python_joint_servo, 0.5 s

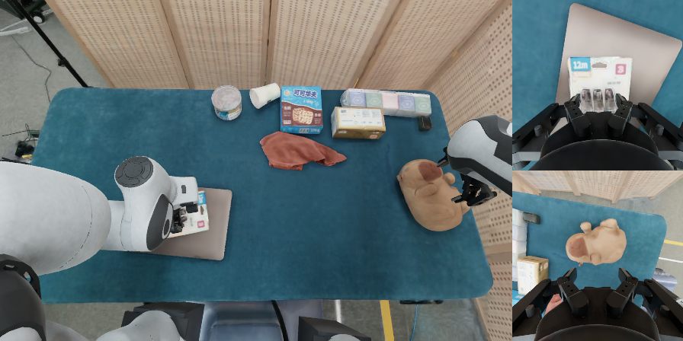R joints 34 0 -58 -135 0 136 6, 458 -454 189, 1 0 -100, -97 -26 -1, 85. L joints -20 4 17 -167 -7 170 32, 336 246 30, 0 0 -100, -95 -30 0, 71. Camera 173 3 832, 37 3 -93, 11 -99 1
right.servo_j([0.598, 0.004, -1.015, -2.361, 0.003, 2.369, 0.103])
right.gripper.move(0.085)
left.servo_j([-0.341, 0.075, 0.295, -2.907, -0.125, 2.975, 0.556])
left.gripper.move(0.071)

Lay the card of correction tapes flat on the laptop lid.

right.servo_j([0.578, 0.064, -1.019, -2.318, 0.068, 2.352, 0.026])
left.gripper.move(0.031)
